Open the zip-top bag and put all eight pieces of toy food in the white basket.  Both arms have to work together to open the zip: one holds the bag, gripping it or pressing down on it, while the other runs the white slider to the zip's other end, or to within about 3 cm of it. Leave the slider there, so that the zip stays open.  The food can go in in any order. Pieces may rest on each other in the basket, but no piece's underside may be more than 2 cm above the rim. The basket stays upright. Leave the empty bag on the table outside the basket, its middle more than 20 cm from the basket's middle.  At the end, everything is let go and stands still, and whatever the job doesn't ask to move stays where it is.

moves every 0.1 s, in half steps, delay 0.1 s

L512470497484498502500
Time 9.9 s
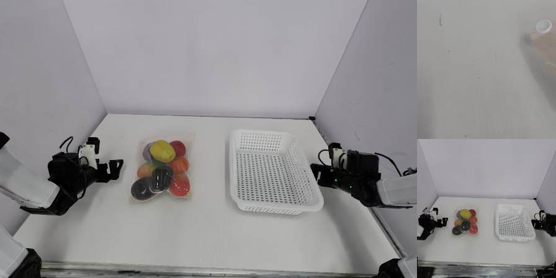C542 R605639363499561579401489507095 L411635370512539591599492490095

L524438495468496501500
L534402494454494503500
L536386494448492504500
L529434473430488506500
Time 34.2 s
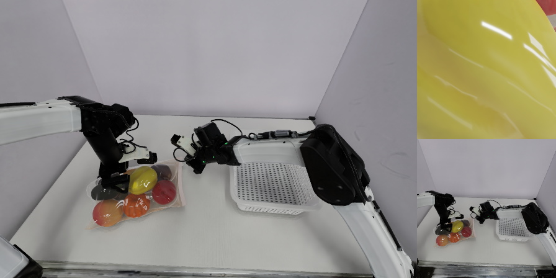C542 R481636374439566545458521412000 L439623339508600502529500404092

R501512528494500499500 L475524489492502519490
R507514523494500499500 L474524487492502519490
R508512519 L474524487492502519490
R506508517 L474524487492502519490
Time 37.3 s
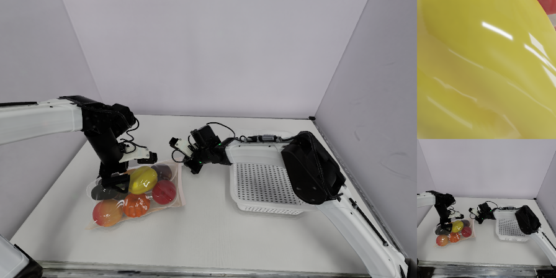C542 R478646380440568542459519411000 L438624339507600502530500404092

R477490432500490504500 L487526491494502517490
R479478416499492510500 L487526491494502517490
R483470399496496515500 L487526491494502517490
R484464389494498517500 L487526491494502517490
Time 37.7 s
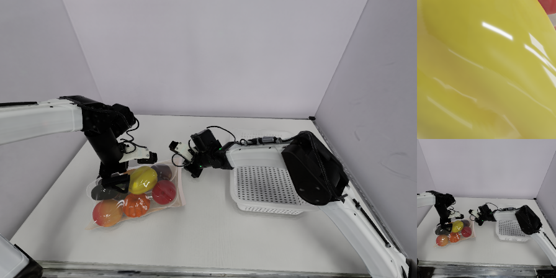C542 R479647375439567542460519411000 L438624339507600502530499405092

R486458387494502519500 L487526491494502517490
R488452389498500516500 L487526491494502517490
R492446386500500514500 L487526491494502517490
R494444388501498512500 L487526491494502517490
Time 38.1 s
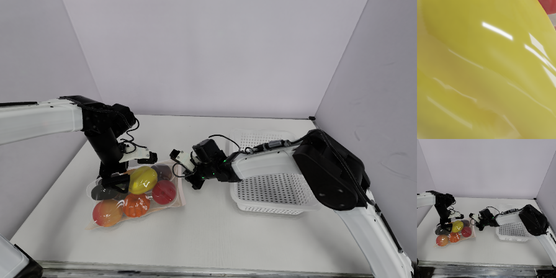C542 R480645361437567540458515410000 L438624339507600502530499405092

R496444388503496510500 L487526491494502517490
R498442390503490510500 L487526491494502517490
R500442391503484512500 L487526491494502517490
R503444399503486512500 L487526491494502515490
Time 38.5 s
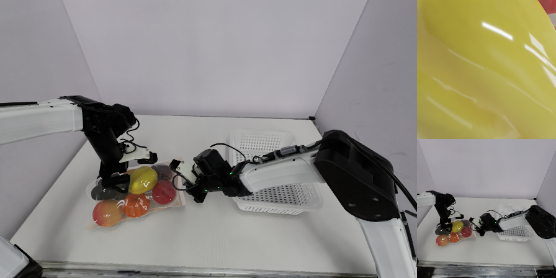C542 R483642347437567538460514409000 L438624339507600502530500405092

R504444409505490512500 L487526491494502515490
R501452436503494512500 L487526491494502515490
R501456452503498512500 L487526491494502515490
R500460464503502510500 L487526491494502515490
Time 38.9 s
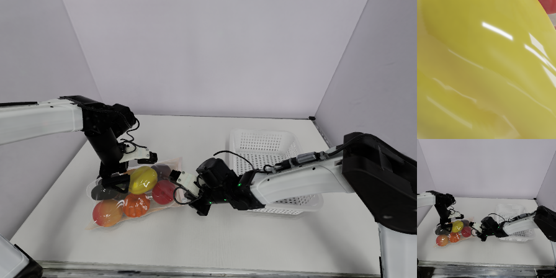C542 R484639335434567534466514407000 L438624339507600502530500405092

R508456477503502510500 L487526491494502515490
R515452486503502510500 L487526491494502515490
R513454495503502510500 L487526491494502515490
R516458498503502508500 L487528491494502515490
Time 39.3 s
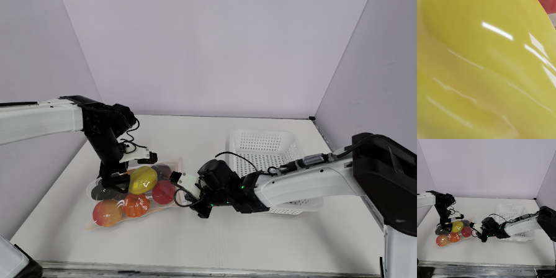C542 R485636332433566535466514407000 L438624339507600502530500405092

R518464502503502506500 L487526491494502515490
R521464504503502506500 L487526491494502515490
R523462504501500506500 L487526491494502515490
R525464505 L487526491494502515490
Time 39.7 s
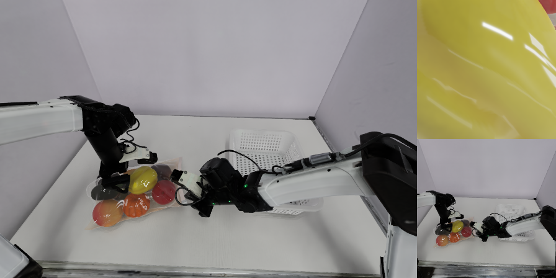C542 R486634332432565535465514407000 L438624339507600502530500405092

R527468505 L487526491494502515490
R524476501 L487526491494502515490
R522484498 L487526491494502515490
R518488496 L487526491494502515490
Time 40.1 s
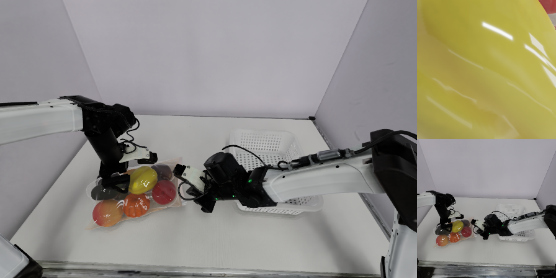C542 R487631334431564535465513407000 L438624339507600502530500405092

R517488494 L487526491494502515490
R516488496 L487526491494502515490
R516486496 L487526491494502515490
R512486499 L487526491494502515490
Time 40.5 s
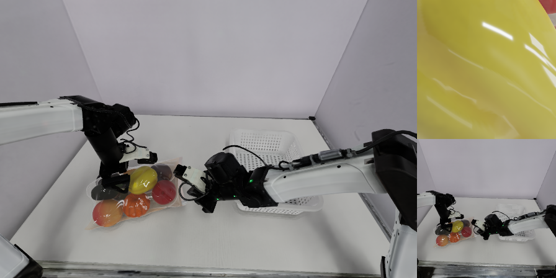C542 R488631333431564534466513407000 L438624339507600502530500405092

R508488501 L487526491494504515490
R504496500 L487526491494504515490
L487526491494502515490
R500504500 L487526491494502515490
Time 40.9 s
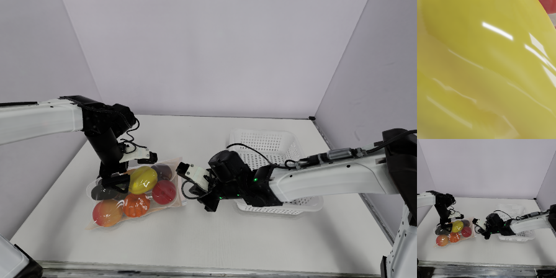C542 R489629333431563535465513407000 L438624339507600502530500405092

L487526491494502515490
L487526491494502515490
L487526491494504515490
R503498490511494491500 L487526491494504515490
R508496481522488482500 L487526491494502515490
R513494470531482472500 L487526491494502515490
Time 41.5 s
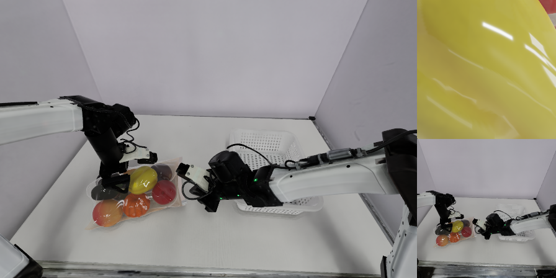C542 R490629333431564535466515407000 L438624339507600502530500405092

R518490464537480468500 L487526491494502515490
R516490460539478466500 L487526491494502515490
R518494464540478463500 L487526491494504515490
R517498468540480461514 L487526491494504515490
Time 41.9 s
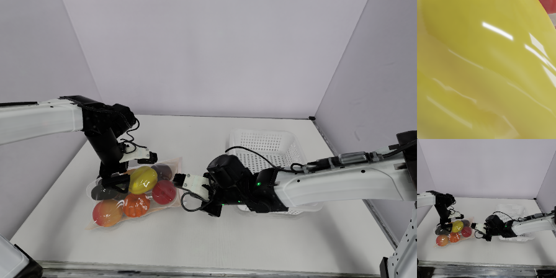C542 R491627328435566538479532408000 L438624339507600502530500405092

R517500468540480459508 L487526491494504515490
R512500466540480459512 L487526491494502515490
R509494467542480461500 L487526491494502515490
R501488470542480463513 L487526491494502515490
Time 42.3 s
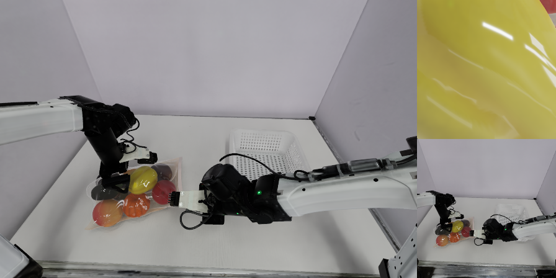C542 R492628322442570542497550413010 L438624339507600502530500405092

R495480472545480465509 L487526491494502515490
R491474477545480465515 L494512497497502506490
R486470479545482467509 L498498500500500498490
R482474486545482467514 L490488503502498486490
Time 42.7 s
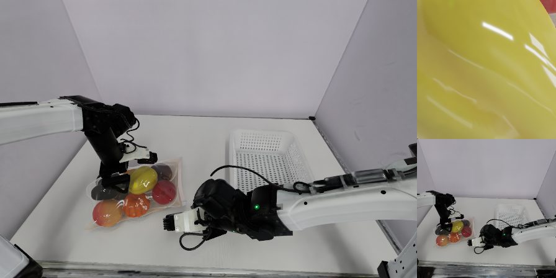C542 R492628316448571547518563424027 L438624339507600502530500405092

R481484488545482465509 L482476504505496475490
R479498496541484465515 L478468504509496467490
R480512502537486468509 L476470505510498467490
R485518506531488471506 L482476504509500469490
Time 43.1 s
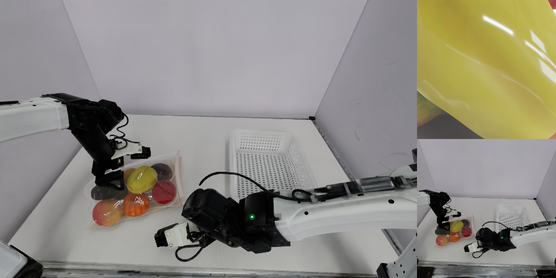C542 R489624314451568554533572440044 L436620340518598504533498406092

R488514505526492477500 L486482503508502477490
R483506506522494482509 L488484503506502481490
R478504504520494484509 L490486505506502483490
R476506503520494484506 L488486503508502481490
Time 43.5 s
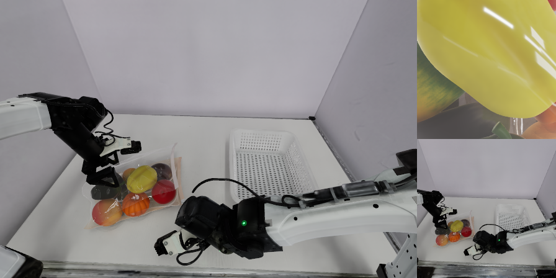C542 R488627314454567558544574449052 L433617340529595506534496406092

R480510502520494484500 L488486503508502481490
R482512502520494484500 L488486505508502481490
R482508502517496488500 L492490505506502485490
R482502502513498493500 L496494504507502491490
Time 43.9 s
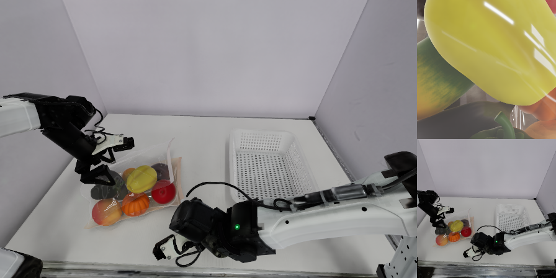C542 R487628314456567561552574456055 L431616340537593508535495406092

R482498502512500497500 L500496504506502495490
R484496502508502499500 L502498504506502495490
R484496502508502499500 L500498504504502498490
R484496500506504501500 L502498504504502498490
